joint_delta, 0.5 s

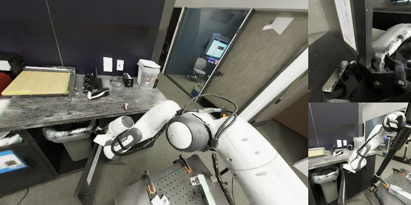R joints 12 69 15 -88 -13 188 54, 692 362 -143, 43 38 -82, 33 78 54, 66. Camera 183 355 565, 68 -47 -57, -39 -88 25

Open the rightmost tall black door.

R483436497394501542502474
